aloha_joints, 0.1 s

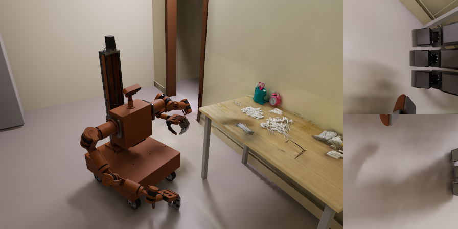R joints 145 -88 -136 -31 -80 -71 87, 442 -127 -656, -12 -58 -80, -72 -51 48, 114, tips -128 -30 147, -226 -162 112, -205 -195 101, -176 -221 95. L joints -72 -25 29 113 129 -132 75, 114 493 -402, 6 0 -100, 67 74 4, 26, tips -136 65 123, -124 96 122, -99 121 122, -75 145 110. Torso joints 11. Base. Camera 1512 -1205 987, -58 66 -47, 75 66 0
[-1.254, -0.443, 0.503, 1.966, 2.257, -2.305, 1.302, 0.21, -0.136, 0.065, 0.123, -0.124, 0.096, 0.122, -0.099, 0.121, 0.122, -0.075, 0.145, 0.110, 2.538, -1.537, -2.372, -0.539, -1.401, -1.243, 1.519, 1.00, -0.128, -0.030, 0.147, -0.226, -0.162, 0.112, -0.205, -0.195, 0.101, -0.176, -0.221, 0.095, 0.011, 0.000, 0.000, 0.000]

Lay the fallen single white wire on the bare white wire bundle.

[-1.254, -0.443, 0.503, 1.966, 2.257, -2.305, 1.302, 0.21, -0.136, 0.066, 0.123, -0.123, 0.096, 0.122, -0.099, 0.122, 0.122, -0.075, 0.145, 0.110, 2.538, -1.537, -2.372, -0.539, -1.401, -1.243, 1.518, 1.00, -0.129, -0.030, 0.147, -0.225, -0.162, 0.112, -0.205, -0.194, 0.101, -0.176, -0.221, 0.095, 0.011, -0.009, -0.003, 0.005]
